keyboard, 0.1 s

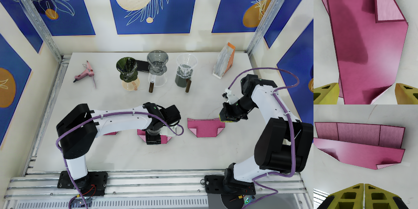R 287 746 368, -33 94 0, 94 33 3, 0. L -22 797 328, -4 98 20, 5 20 -98, 59. Camera 851, -1 86 52, 100 1 0

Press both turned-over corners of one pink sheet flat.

R> a11 w2 L> a5 r4 w1 q2 l1 x31
